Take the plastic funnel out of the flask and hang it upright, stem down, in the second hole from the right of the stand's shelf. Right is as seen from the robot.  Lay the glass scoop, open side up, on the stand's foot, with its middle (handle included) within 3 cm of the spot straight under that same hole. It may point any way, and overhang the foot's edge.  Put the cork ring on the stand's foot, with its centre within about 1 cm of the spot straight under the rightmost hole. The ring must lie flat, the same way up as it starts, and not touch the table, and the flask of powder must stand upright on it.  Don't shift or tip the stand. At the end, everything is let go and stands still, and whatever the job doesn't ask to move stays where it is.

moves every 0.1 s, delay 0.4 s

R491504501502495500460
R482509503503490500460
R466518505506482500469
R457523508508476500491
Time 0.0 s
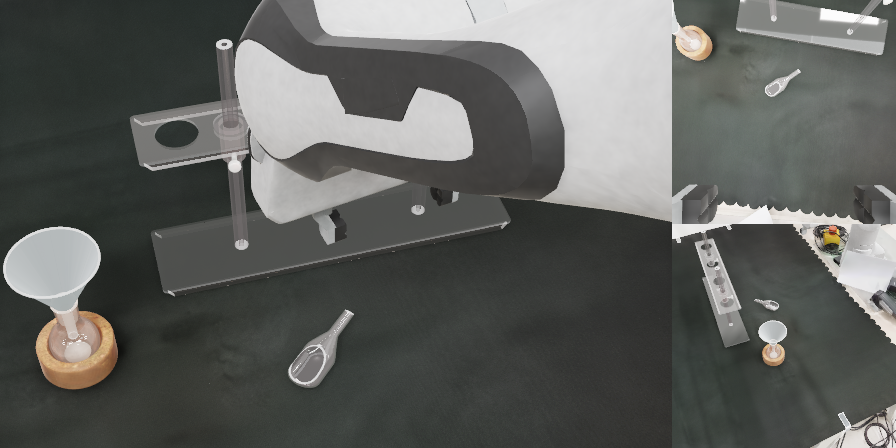C545 R508646392502600499591499541078e553560288

R449527508510472500510
R447528508510471499500
R446528510511471498500
R445527511511471498500
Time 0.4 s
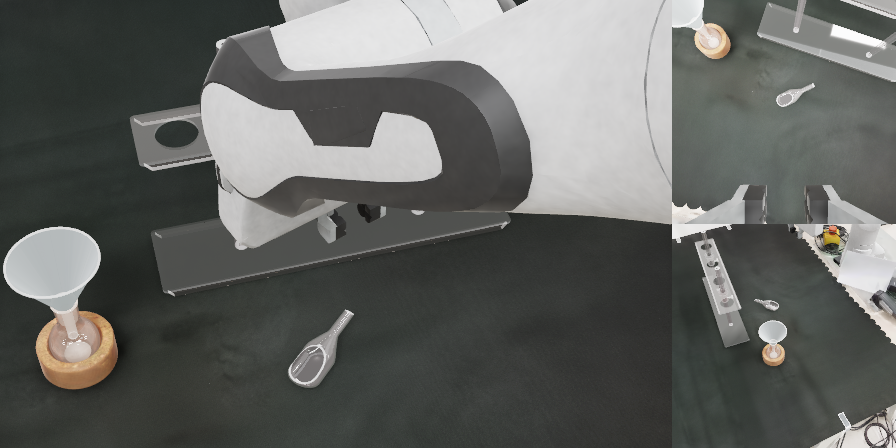C545 R498650394501600506581496558027e552558293

R445526510512471497500
R446526510512471496500
R446526510513472494500
R446527512513473494500
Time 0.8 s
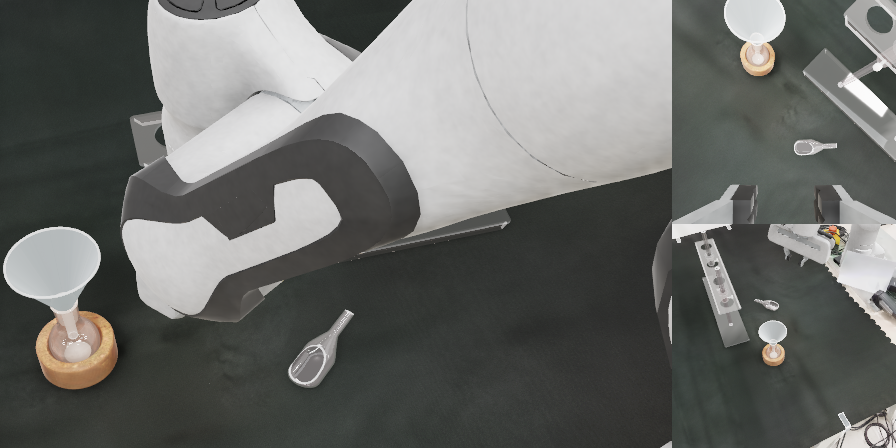C545 R476662398497598521549483586032e543555308

R449524511512475494500
R454522510511478495500
R467514507508485496500
R478510504506490497500
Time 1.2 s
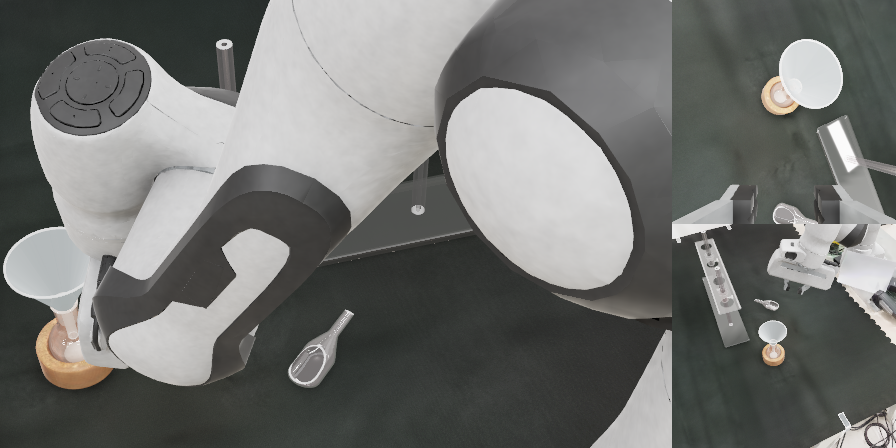C545 R454672402492593535507465594032e528556327

R492504503503495499500
R498501502
hold
hold
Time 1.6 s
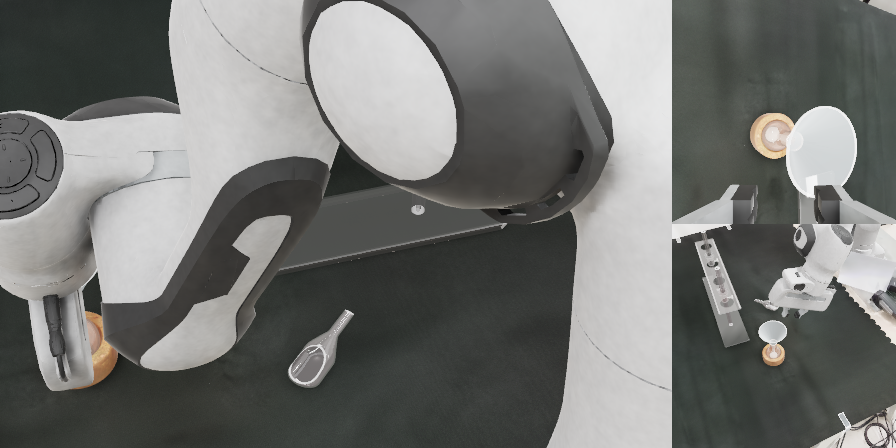C545 R438680405488589544478454586032e519561342

hold
R498508504
R496516508
R493525513
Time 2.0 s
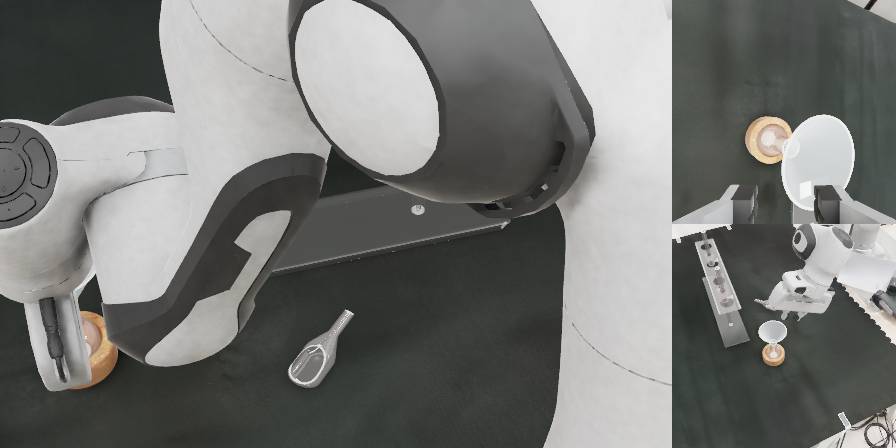C545 R436681406487588545475453585032e517562344

R492527515
R494521512
R496516509
R498507504500500500468
R499502502500500500468
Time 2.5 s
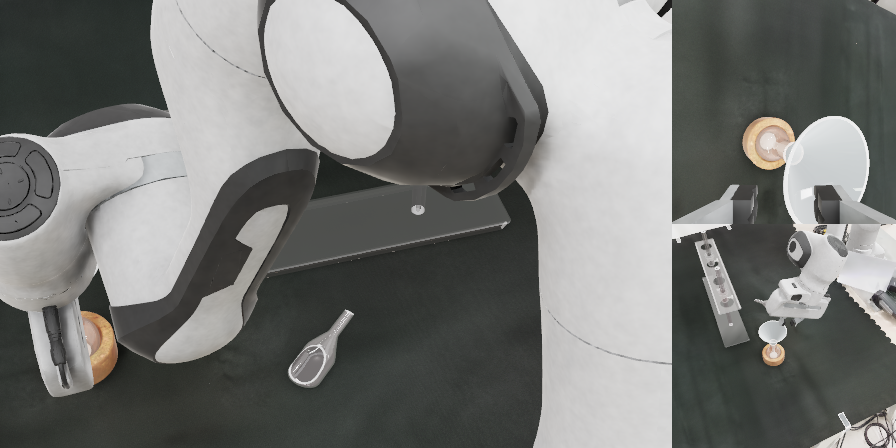C545 R435687409487588545475453585032e514565349

R499500501500500500484
R500500500
hold
hold
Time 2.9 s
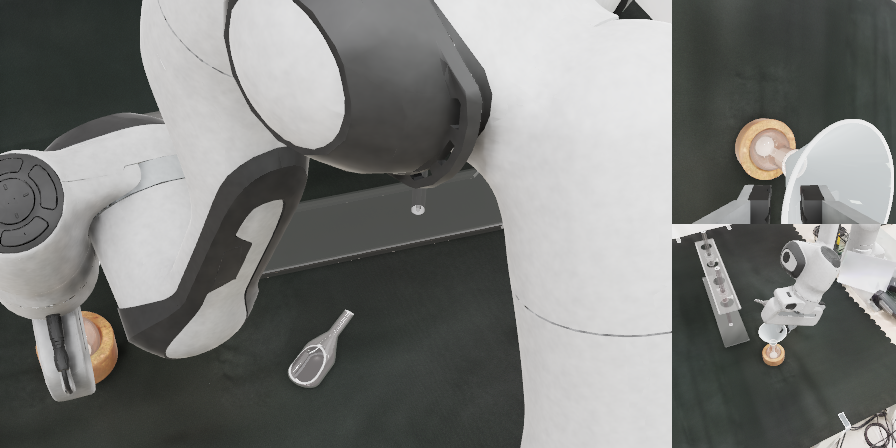C545 R434693412487588545475453585010e511569354

R500492500
R500483500
R500469500
R502462499
R502466499
R502474499
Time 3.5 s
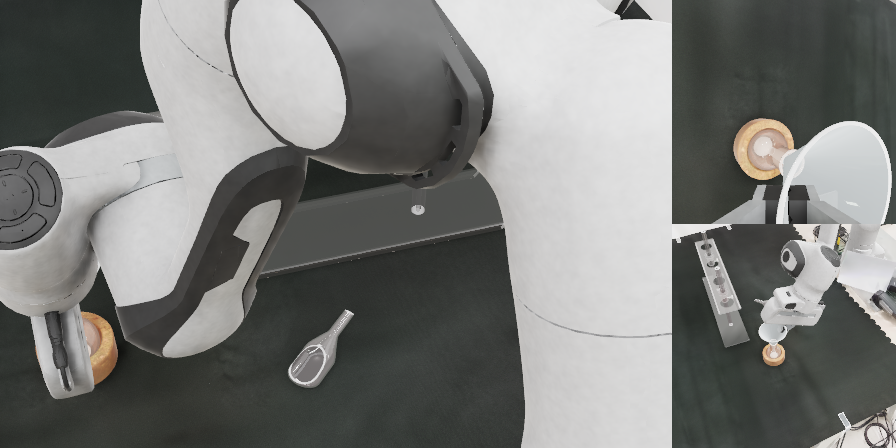C545 R434691412487588545475453585003e511568352

R501489500
R501497501
hold
hold
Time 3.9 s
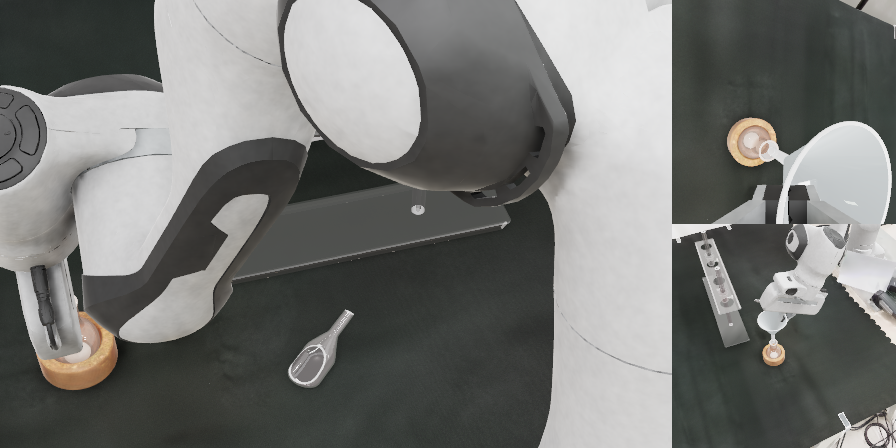C545 R434678412487588545475453585003e517563345

hold
hold
R508497504
R517494507500499500497
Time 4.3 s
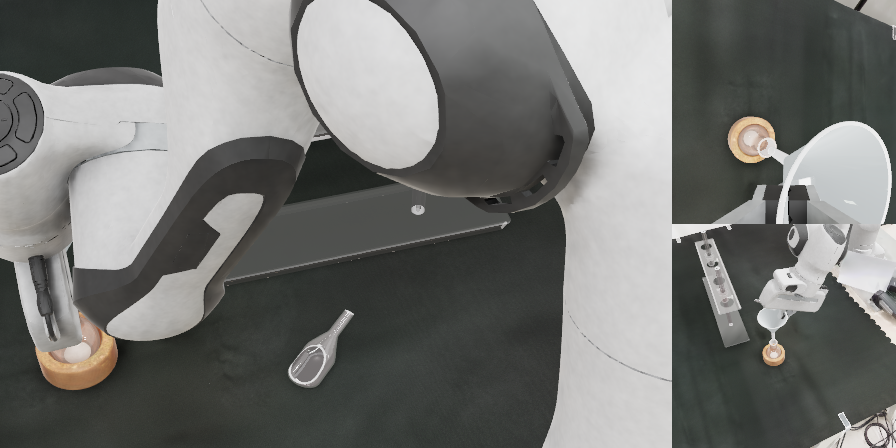C545 R434676412487588545475453585003e518562344

R533487512500497500497
R543482514500495500497
R552480517499495500497
R553480518499495501497
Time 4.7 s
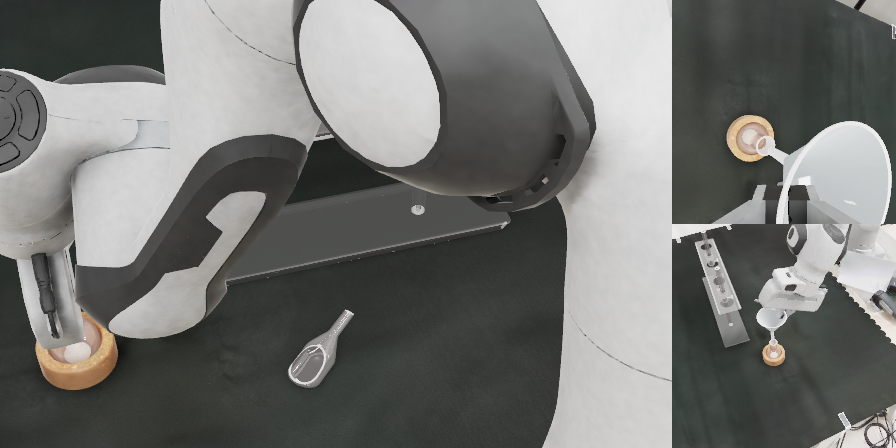C545 R436675413487588545475453585003e519562343

R553479519499494500497
R551479518500494500497
R532487510500497500497
R533487510500497501497
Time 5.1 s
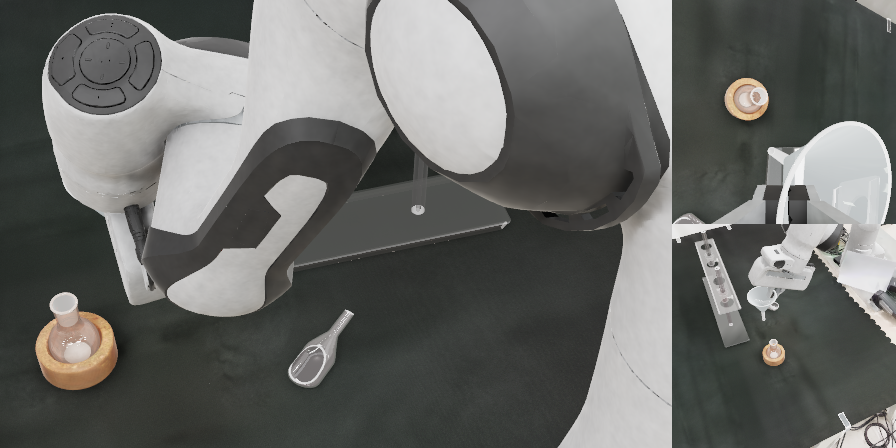C545 R454669420484588544470453583003e527558336

R540485514500495500497
R555478523500494500497
R554478521500495500497
R541484524499496500497
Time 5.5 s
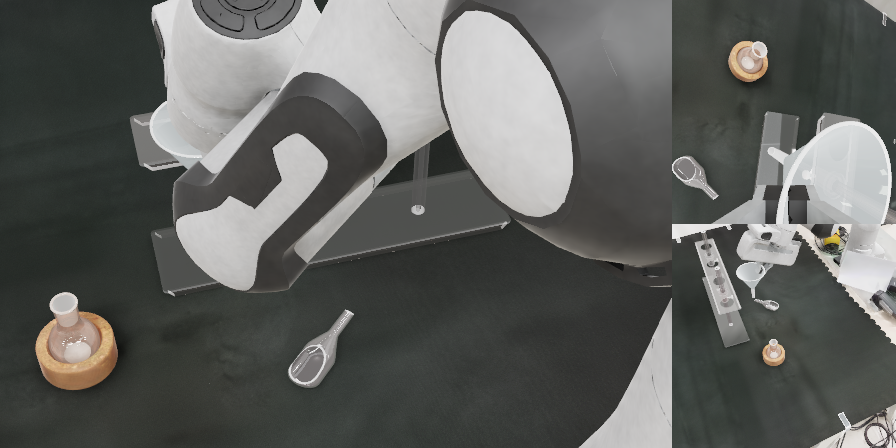C545 R471662426482588543464453581003e533555327

R539487531499496500497
R533492539499497500497
R528495543500497501497
R520500544
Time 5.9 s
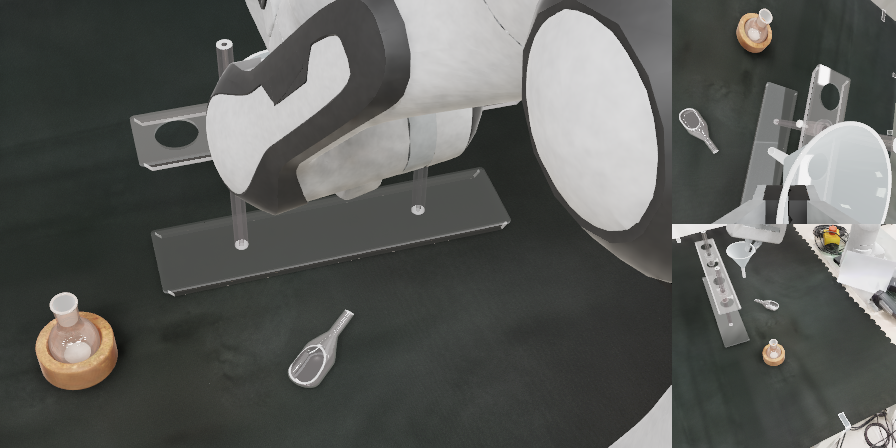C545 R492654434480588542459453578003e540554323

R516501542
R508501531
R505501522
R501501508
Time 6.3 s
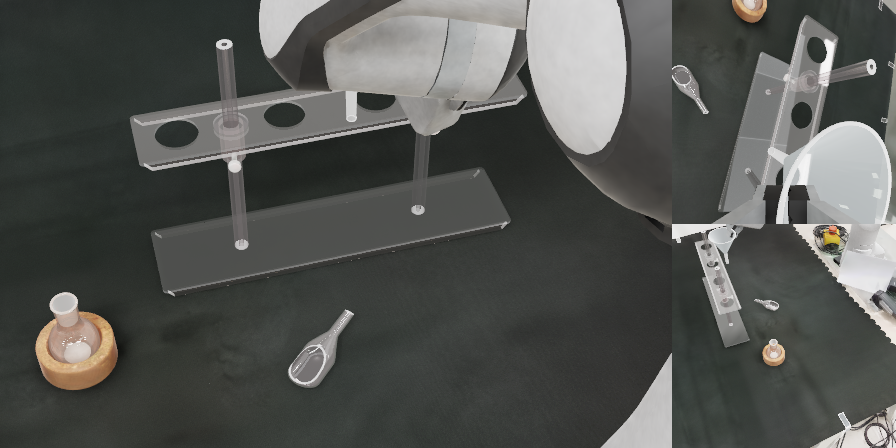C545 R506651449478588542455453576003e540555329

R501500502
hold
hold
hold
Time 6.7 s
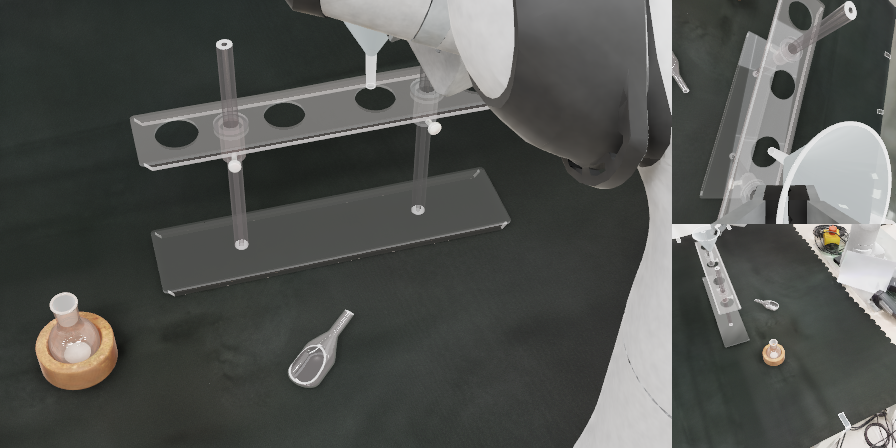C545 R510651460478588541455453576003e535557337

R500510499
R500521499
R501533500
R500535502
R502531502
R503526503
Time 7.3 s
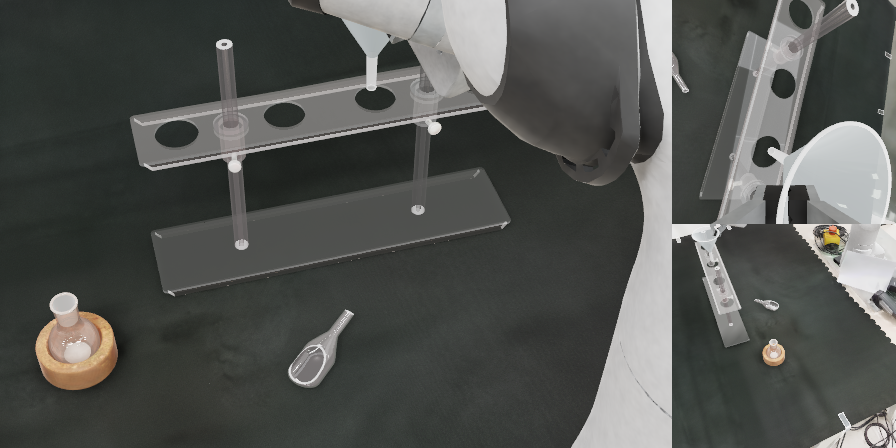C545 R511654460477588541455453576003e534557339

R502519502
R501514502
R500506501
R500503501
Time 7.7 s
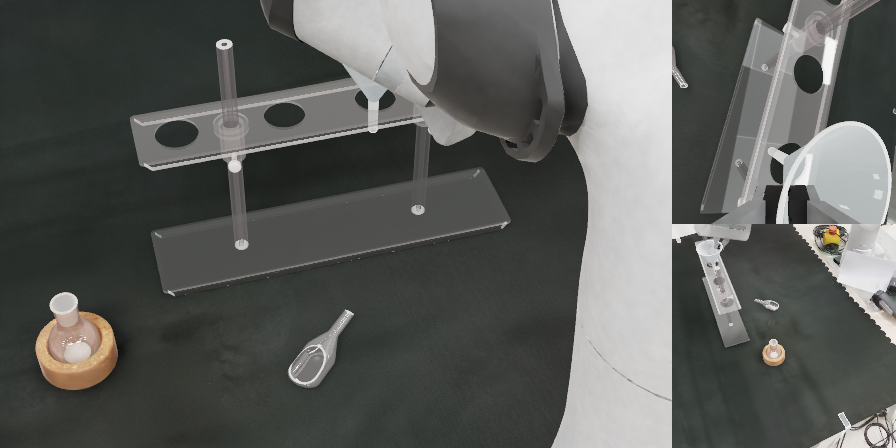C545 R511667460478589541455453576003e529560346

R500503501
R500503501
R500503501
R500503501
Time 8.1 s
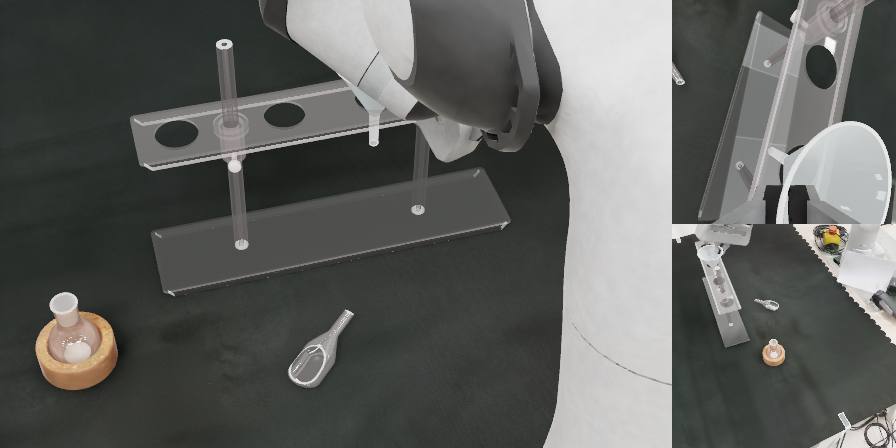C545 R512671461477588541455453576003e527562349

R501502500
R501503500
R501503500500500500521
R501502500500500500521
R500502500500500500519
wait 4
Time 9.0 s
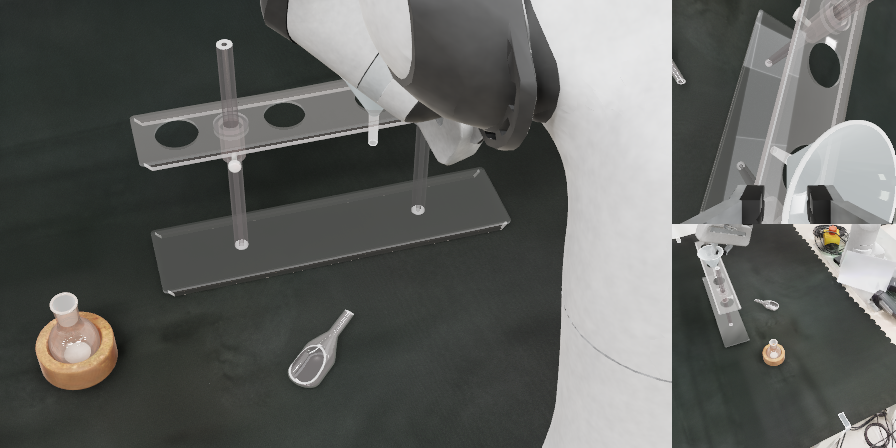C545 R512672461477588541455453576025e527562349

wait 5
R503491496
R506483492
R506479485499505501500
R504483481498509503500
R496501479497520505500
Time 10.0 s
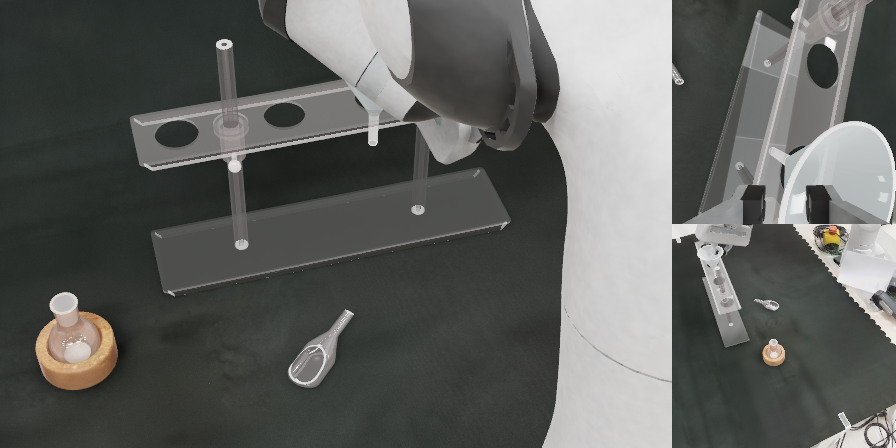C545 R512672461477588542455453576023e528562348

R491515479497529508500
R487524478496531507500
R487523479496531508500
R490518482496529507539
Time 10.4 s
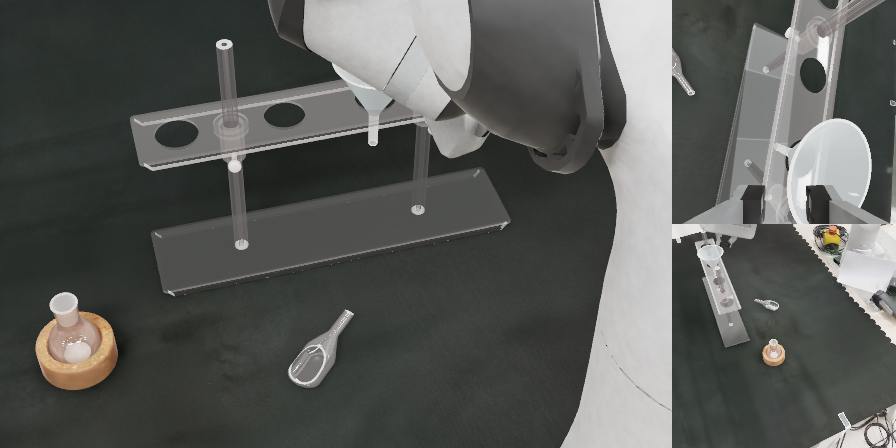C545 R513665455478588543466452581023e532558342

R495512489498518504539
R492514487498522505525
R491518483497529508500
R486522477497533508500
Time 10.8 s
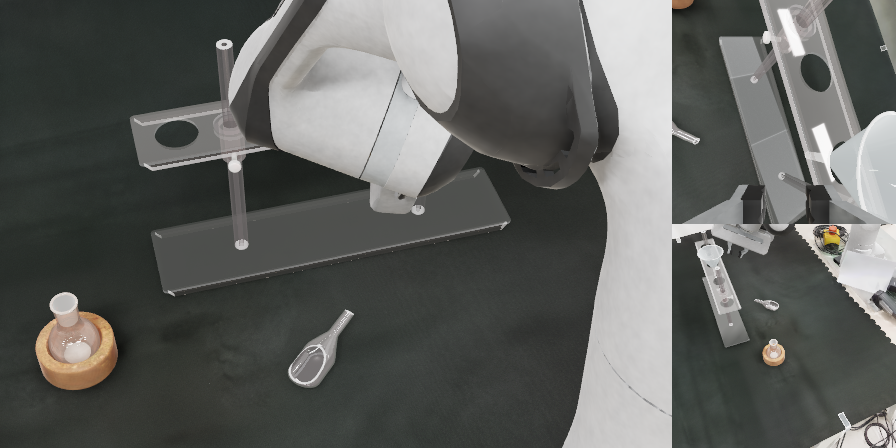C545 R509673446487588546510455589030e528559341

R485522477499532508500
R490520481499532508500
R491520482500531509500
R488519481502531509500
